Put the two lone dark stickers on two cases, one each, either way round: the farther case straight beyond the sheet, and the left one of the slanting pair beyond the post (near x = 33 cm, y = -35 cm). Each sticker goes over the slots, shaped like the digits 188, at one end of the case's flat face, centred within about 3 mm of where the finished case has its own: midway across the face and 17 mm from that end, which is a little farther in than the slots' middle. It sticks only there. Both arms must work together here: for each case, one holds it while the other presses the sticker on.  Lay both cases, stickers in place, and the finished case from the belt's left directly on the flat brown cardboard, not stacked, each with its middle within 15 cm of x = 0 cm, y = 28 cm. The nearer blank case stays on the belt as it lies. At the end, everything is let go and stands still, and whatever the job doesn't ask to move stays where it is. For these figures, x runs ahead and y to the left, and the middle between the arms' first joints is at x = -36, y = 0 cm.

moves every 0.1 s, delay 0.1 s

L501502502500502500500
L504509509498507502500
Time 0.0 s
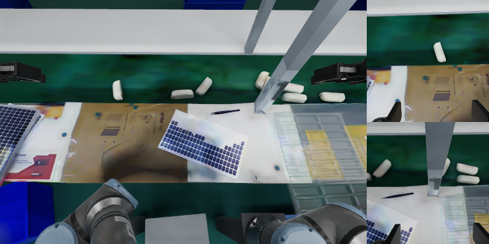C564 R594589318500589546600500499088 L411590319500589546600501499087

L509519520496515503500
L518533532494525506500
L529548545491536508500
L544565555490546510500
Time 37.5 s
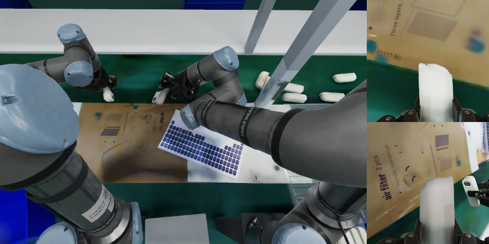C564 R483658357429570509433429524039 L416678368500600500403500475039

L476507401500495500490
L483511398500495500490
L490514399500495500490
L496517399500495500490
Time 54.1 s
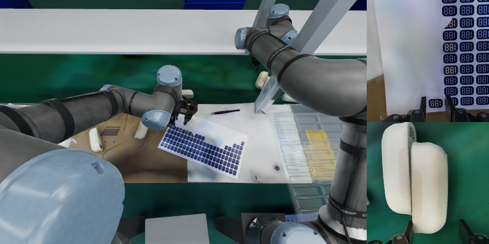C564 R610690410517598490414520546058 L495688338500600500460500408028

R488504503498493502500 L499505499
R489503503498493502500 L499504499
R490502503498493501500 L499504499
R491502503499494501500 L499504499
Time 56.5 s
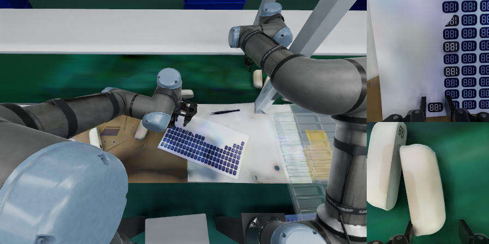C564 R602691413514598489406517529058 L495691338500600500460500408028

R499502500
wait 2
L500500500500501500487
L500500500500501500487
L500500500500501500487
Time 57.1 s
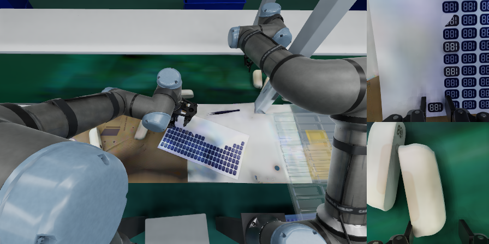C564 R601691413514598489406517529058 L495691338500600500460500408028

hold
hold
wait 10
R499500494496495503500 L500495500499497499490
R498501489492490506500 L500489500498495499490
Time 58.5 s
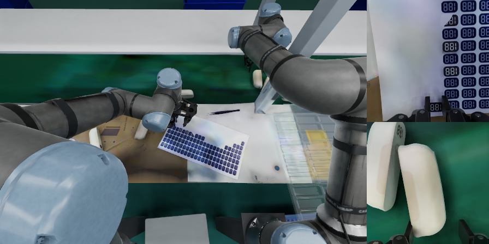C564 R601691413514598488406517529058 L495691338500600500459500409018

R497500483489488508500 L499484501495489497490
R496501480488488509500 L499479503492483496490
R496501477489491509500 L498477505490479495490
R496501476490493509500 L496476506489476495490
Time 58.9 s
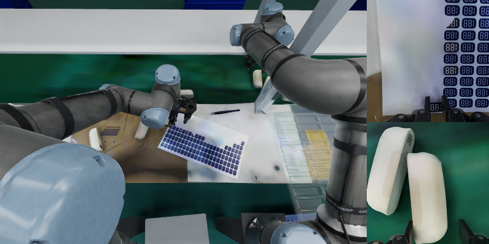C564 R601691410510598482403514520058 L494689337502600496467497406018

R499500478492495508489 L495476507488476495490
R502500480493496507489 L494476509488476494490
R503499486495497505489 L493476510489476494490
R503499490497498503490 L493477511489477494490
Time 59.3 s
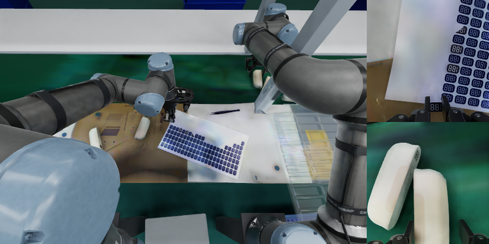C564 R601691404504597475401508514048 L493683339509599486488487402018

R502500494498499501460 L493477511490478495490
R501500497499500501460 L492477512490478495490
R500500498500500500460 L492478512490479495490
L491478512490479495490
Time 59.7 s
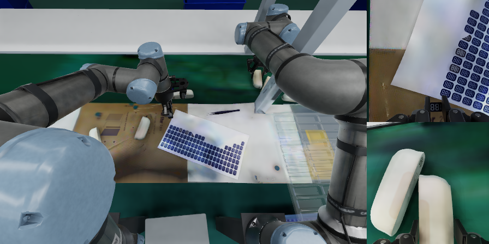C564 R601691403504596474401507513043 L491679341516597480503479402018

R500500499500500500461 L491478513490480495490
R500500500500500500461 L491479513491480496490
R500500500500500500461 L491480513491481496490
L491481513491481496490
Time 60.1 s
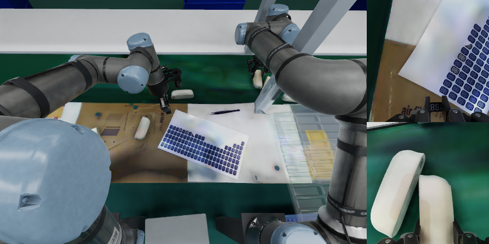C564 R601691402503596473401507513040 L489673344524594475521470407018

R500494501 L491481513491481496490
R500488501 L491481513491481495490
R500482501 L490481513491481495490
R500477501 L490481514491482495490
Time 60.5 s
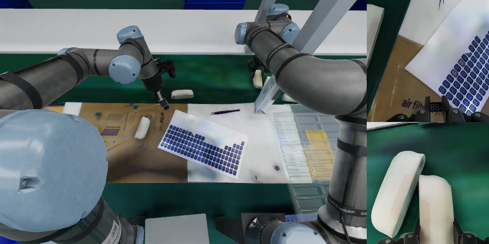C564 R601690402503596473401507513040 L487669347530591473532463413018

R500476501 L490481514491482496490
R500475500 L490481514491482496490
R500474500 L490481514491482496490
R500474500 L490482514492483496490
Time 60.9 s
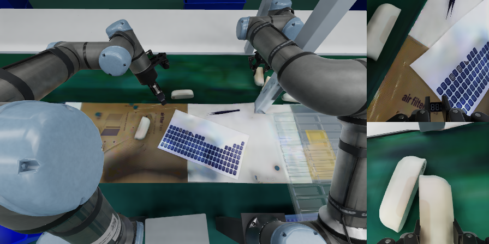C564 R601684402503596473401507513040 L484665350539587471545455423018

R500480501 L490482514492483496490
R500486501 L490482514492483496490
R500492501 L490482515492483496490
R500495501 L489482515492483496490
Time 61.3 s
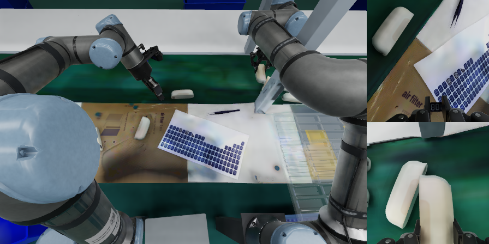C564 R601680402503596473401507513040 L482661353545584471552449432018

R500497501 L489482515492483496490
L489482515492483496490
L489482515492483496490
L490483514492484496490
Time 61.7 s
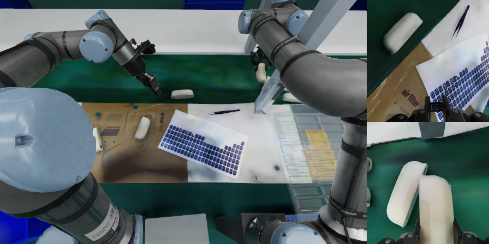C564 R601679403503596473401507513040 L480657356552581472559443444018

L492486511494488497490
L492487511494489497490
L493488510495489498490
L493489510495490498490
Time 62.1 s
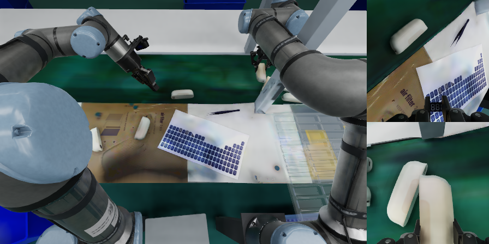C564 R601679403503596474401507513040 L477653359558577474564437455018

L493489510495490498490
L493489509495490498490
L494490509496491498490
L494491508496492498490
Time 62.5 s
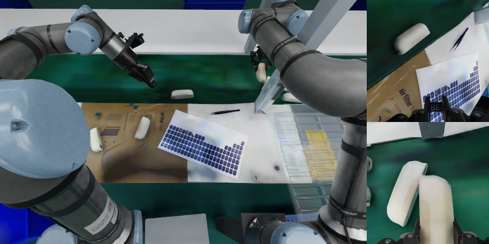C564 R601679403503596474401507513040 L476651361561576476566435462018

L495492508497493498490
L495492507497493498490
L496493506497494498490
L496493506497494499490
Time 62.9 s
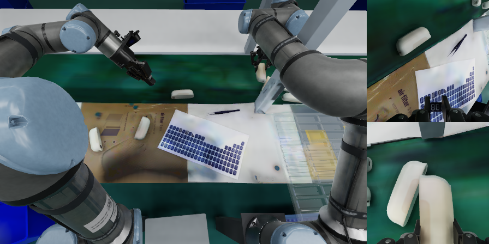C564 R601679403503596474401507513040 L475649363564574477567433469018

L496494505498495499490
L497494505498495499490
L497495504499496499490
L497495504499497499490
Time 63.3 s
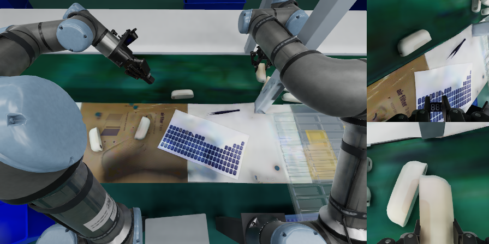C564 R601679403503596474401507513040 L474648363565573478568431473018

L498495504499497499490
L498495504499497499490
L498495504499497499490
L498495504499497500490
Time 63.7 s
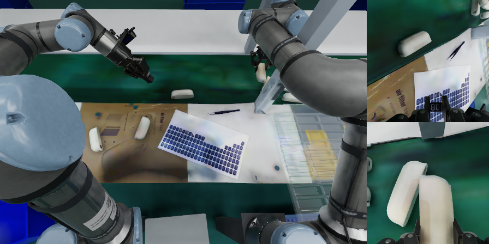C564 R601679403503596474401507513040 L473647364566572479568430476018

L498496503499497500490
L498496503
L498496503499497499490
L498495504
